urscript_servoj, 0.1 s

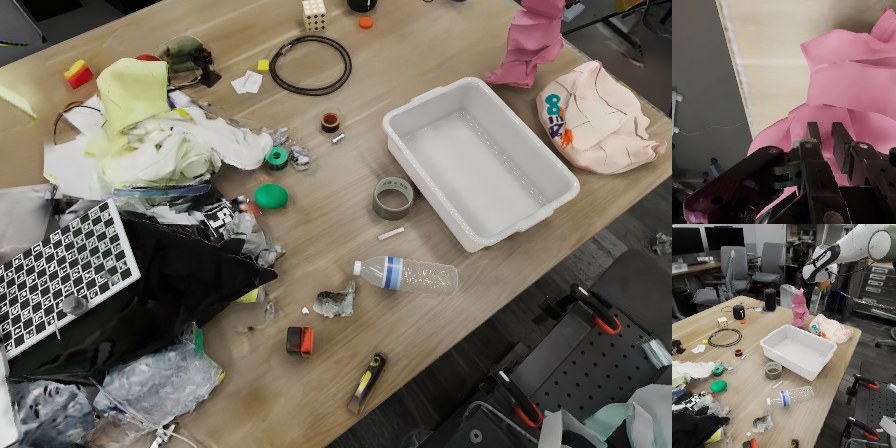R joints -30 45 -9 -82 7 151 -33, 651 -504 223, 31 -26 -92, 18 96 -21, 11. Camera 310 406 826, 35 -28 -89, -62 -78 0
servoj([-0.5252, 0.7867, -0.1649, -1.4385, 0.1276, 2.6409, -0.5792])
rq_move(221)

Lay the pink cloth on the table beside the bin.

servoj([-0.5443, 0.8607, -0.1399, -1.4088, 0.1438, 2.7101, -0.5991])
rq_move(255)
